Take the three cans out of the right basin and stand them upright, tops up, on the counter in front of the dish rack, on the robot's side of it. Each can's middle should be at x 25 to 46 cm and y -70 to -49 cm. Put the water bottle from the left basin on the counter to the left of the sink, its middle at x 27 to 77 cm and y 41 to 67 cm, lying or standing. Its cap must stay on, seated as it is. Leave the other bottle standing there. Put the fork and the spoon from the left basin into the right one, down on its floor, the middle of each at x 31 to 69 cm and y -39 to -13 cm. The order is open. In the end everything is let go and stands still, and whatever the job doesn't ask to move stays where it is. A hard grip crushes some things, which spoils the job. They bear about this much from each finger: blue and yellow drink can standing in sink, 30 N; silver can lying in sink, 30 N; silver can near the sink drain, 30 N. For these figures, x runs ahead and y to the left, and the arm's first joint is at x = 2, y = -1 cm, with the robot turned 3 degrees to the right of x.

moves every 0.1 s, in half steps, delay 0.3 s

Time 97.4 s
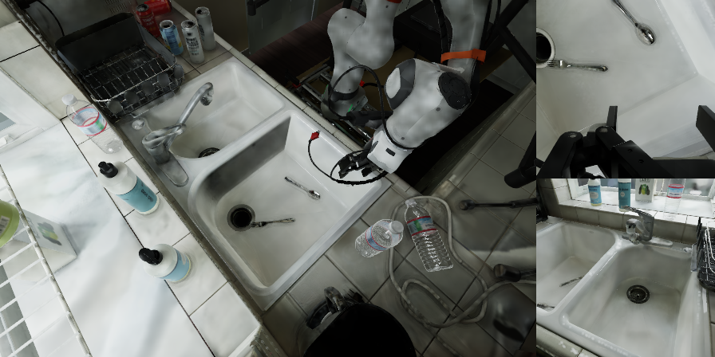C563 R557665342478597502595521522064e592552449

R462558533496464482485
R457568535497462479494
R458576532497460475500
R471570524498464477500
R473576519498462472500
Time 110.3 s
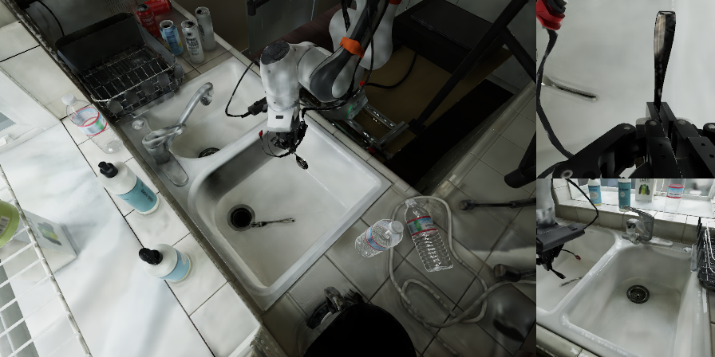C563 R515675374516598487587492549007e580550450

R463470565502546504493
R461480564502546504493
R455486566502548504493
R461490559502540504493
R451496562502542505493
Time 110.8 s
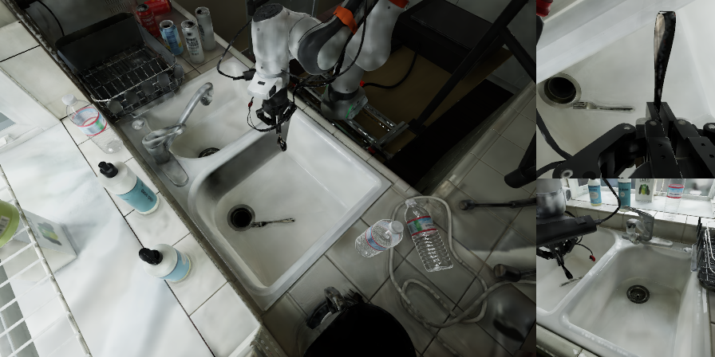C563 R503666386507598481598496519007e590552455

R444502565503544507493
R448504559505540506493
R442512561505542506493
R435520565505544506493
R438524561507540506493
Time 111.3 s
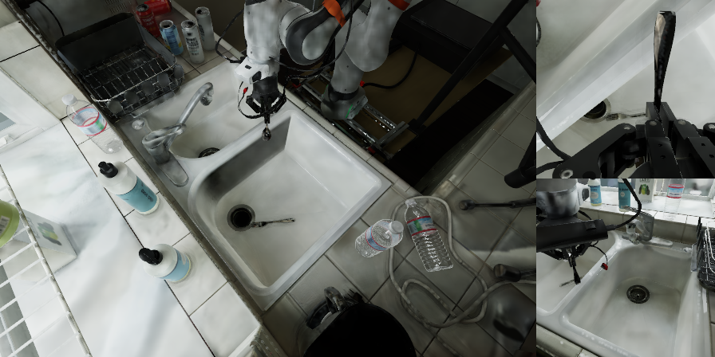C563 R493665395501598479600498495007e590552453

R435532565506540504493
R432538564506542504493
R431538560506540504493
R428542559508540503493
R427546557507540501493
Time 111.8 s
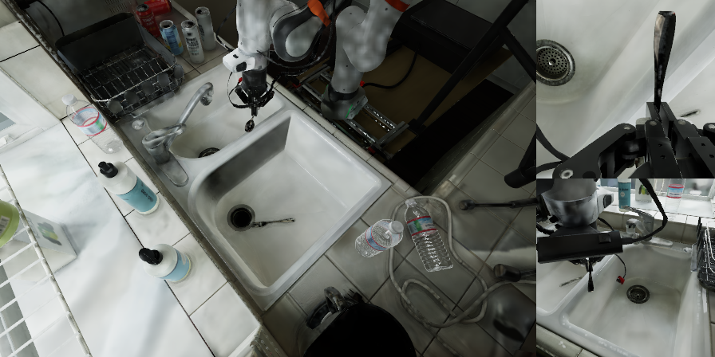C563 R481668404494598479596500472007e585551451

R422546555507540501493
R441536540505530502493
R440540538504528500493
R439546539505530502493
R430552545505532502493
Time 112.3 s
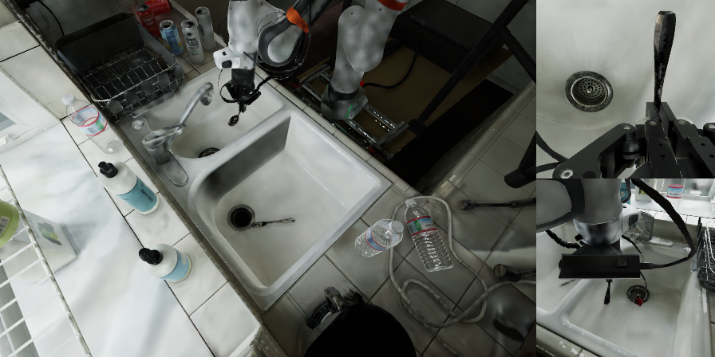C563 R470675413489598483588502453007e576550449

R442544537505526502493
R445554534504524500493
R447564533504524500493
R444574536504526500493
R453562528503520501493
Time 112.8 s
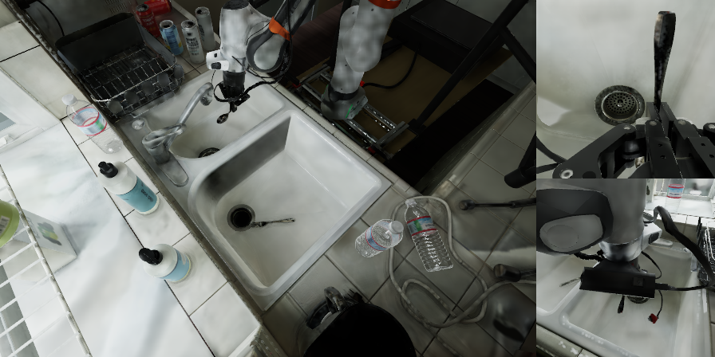C563 R460683420486598486579503439007e561551448

R459570525503518501493
R463576521503516501493
R464586523503514501493
R471570518503512501493
R476576515503508501493
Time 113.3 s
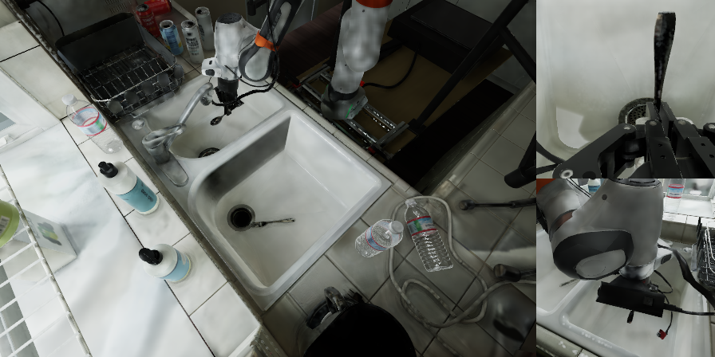C563 R454696426484598488572503431007e547554449

R479580512503506501493
R483586510501506502493
R485574507
R486568504
R486558504
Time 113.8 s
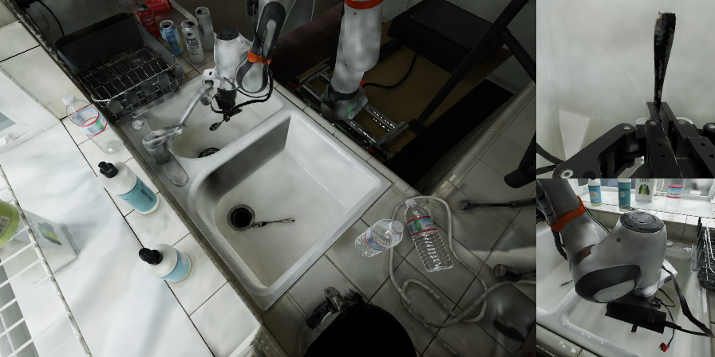C563 R451709428485598489570503429007e534559450

R486550504
R486542504
R488536503
R490530502
R490524502
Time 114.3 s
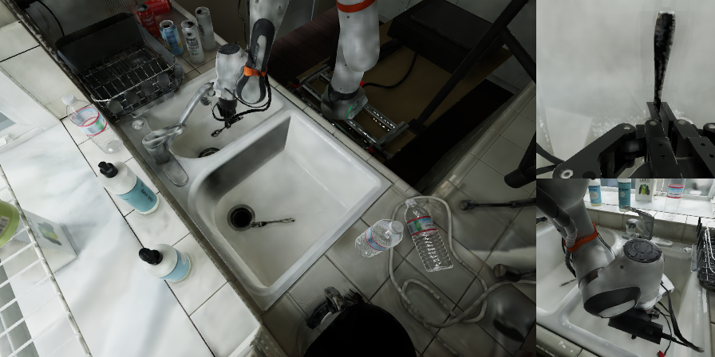C563 R451721429485598489568503427007e524566450

R492520501
R493518503
R493516503502496504493
R495514502503496503493
R495512502503496503493
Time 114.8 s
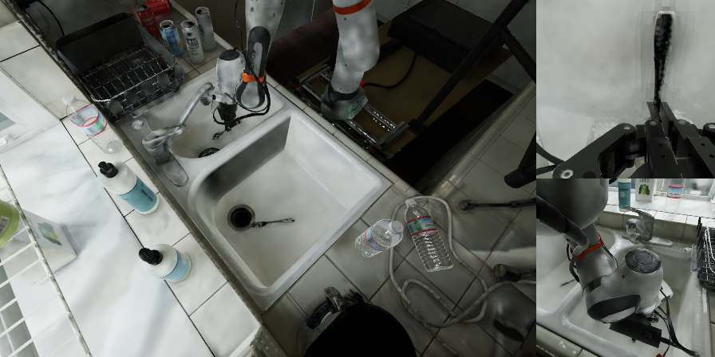C563 R450725429485598489568502427007e519569450

R494508501502496505493
R493504499502496505493
R495502498
R497500497
R497498497502496504523
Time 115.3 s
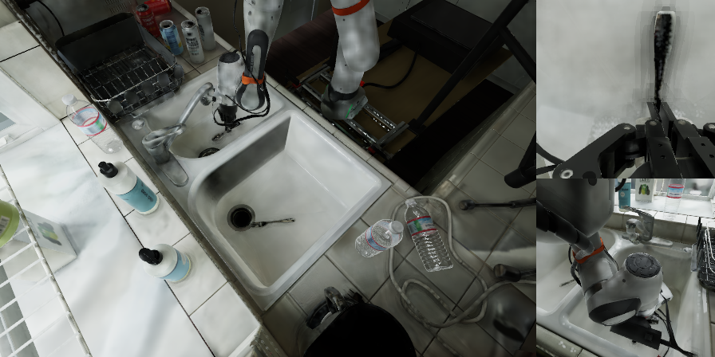C563 R450727430485598490568503427007e518570450

R497498497502496504523
R497498499501498502522
R500500500503500501513
hold
hold
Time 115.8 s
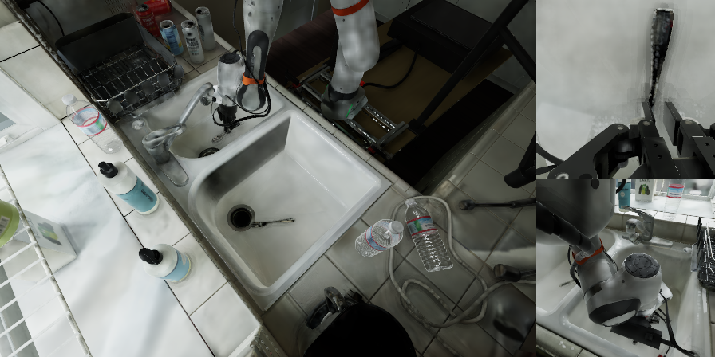C563 R449727429483598490569504428028e518571450

hold
hold
hold
hold
hold
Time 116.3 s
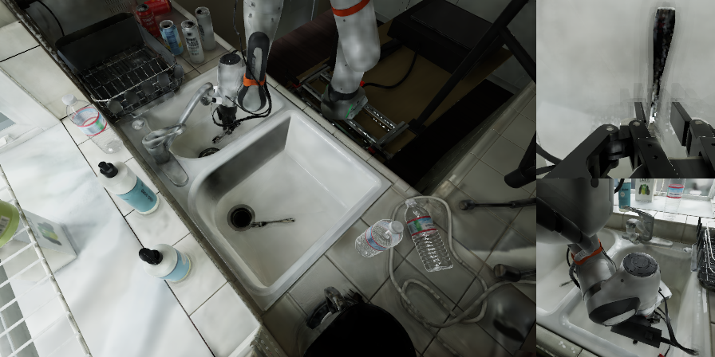C563 R449727429483598491569505428030e518571449

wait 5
R505464502
R509430505
R523386496498506501500
R540352486498512501500
R558334469498516501500
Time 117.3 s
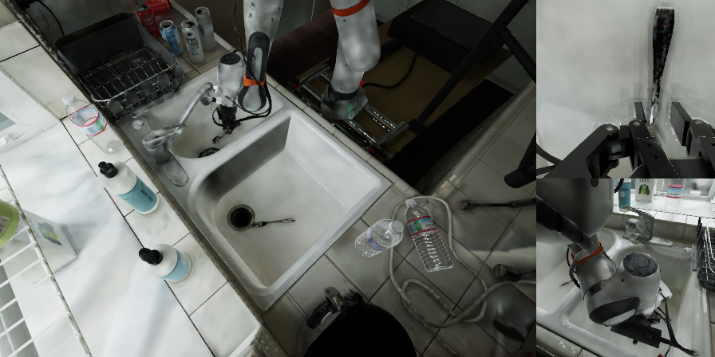C563 R448725429482598491569506428030e521568449

R557372472499514498500
R566374466499516498500
R570380462499518498500
R573372454501522497500
R577368437501524497500
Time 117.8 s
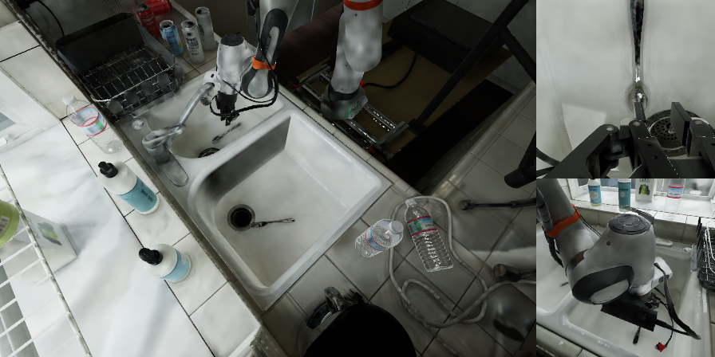C563 R453701423479597491561506421030e542556448

R581370426501526497500
R578392425501522497500
R573414429503520497500
R566434437505518496500
R550458460505514496500
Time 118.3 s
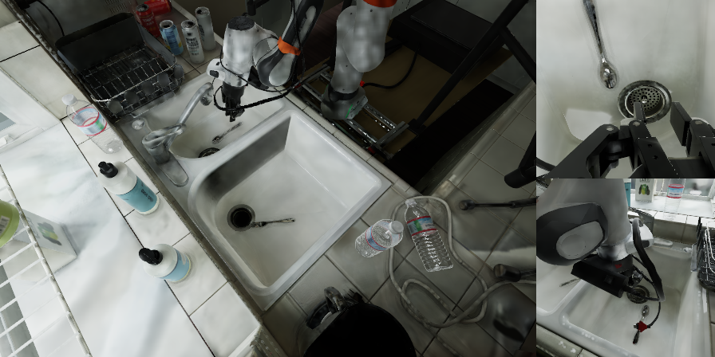C563 R462682410478597493550505414030e562551448

R545470453504512494500
R543474445503514492500
R545474429503514492500
R536476440504510494500
R534480434503510492500
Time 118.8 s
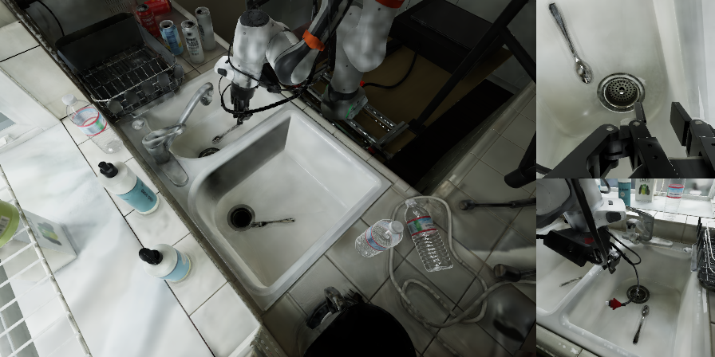C563 R470673399478597495541505409030e575550447

R535486432505512491500
R536490420504512489500
R529492432505508491500
R529502428504508489500
R529510423503510488500
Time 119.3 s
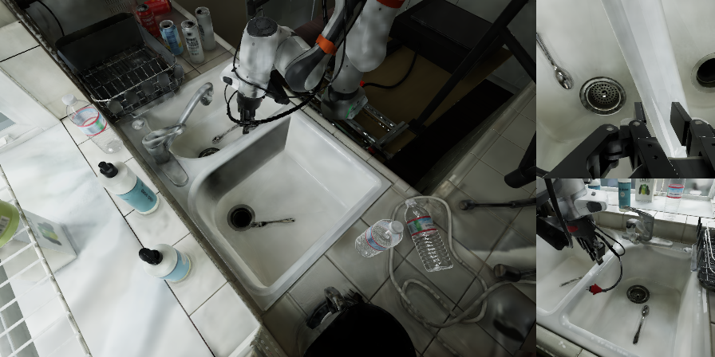C563 R477670386480598497534504406030e576550446

R532516411502510486500
R525514425503508488500
R524518423503508488500
R525522420502508486500
R528526411504508485500
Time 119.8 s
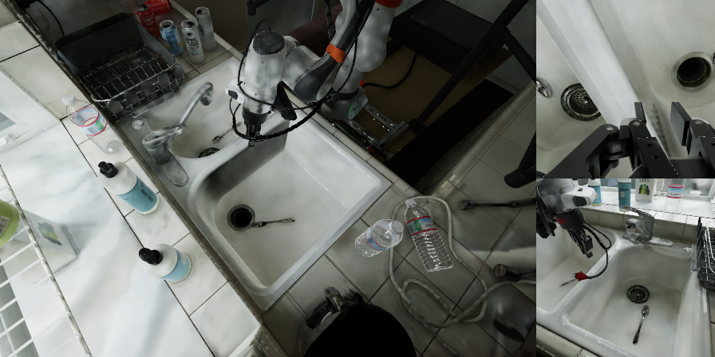C563 R483672371483598498528503404030e571551442

R523522426502506486500
R524526421502506486500
R523530419502506486500
R528534411504508485500
R523528426502506486500
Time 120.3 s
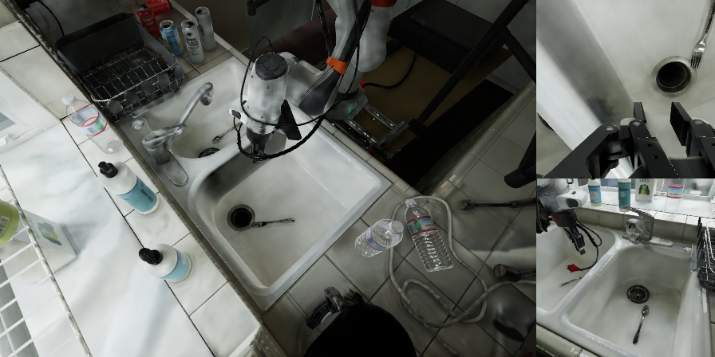C563 R487676358486599498523502403030e561552439

R523532424502506486500
R522536422502506486500
R525542414504506485500
R521534429505504487500
R520544434503504488500
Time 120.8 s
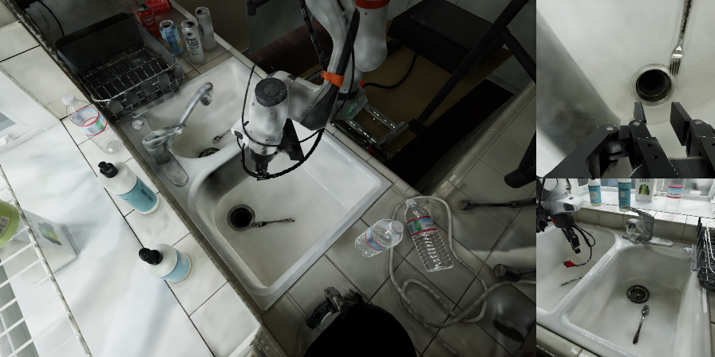C563 R491682345491600498519500402030e549556434

R518554437503506488500
R519564436503506488500
R515552447504504489500
R513560452503504492500
R511568457503504492500
